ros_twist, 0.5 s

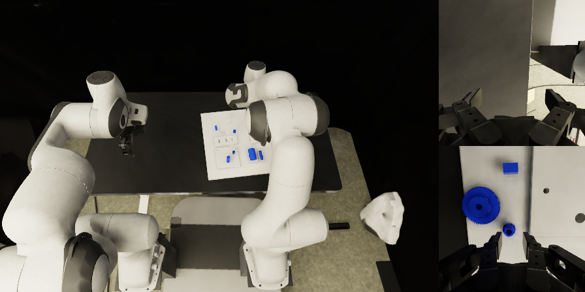R 622 -225 65, 0 -1 -100, -100 -10 0, 30. L 324 250 297, -4 1 -100, -100 0 4, 85. Camera -182 -46 1140, 50 -2 -86, -3 -100 1

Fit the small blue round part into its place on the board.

right_twist: {linear: {x: 0.010, y: -0.005, z: -0.012}, angular: {x: -0.01, y: -0.01, z: 0.00}}
right_gripper: {position: 0.030}
left_twist: {linear: {x: 0.000, y: 0.000, z: 0.000}, angular: {x: 0.00, y: 0.00, z: 0.00}}
left_gripper: {position: 0.085}
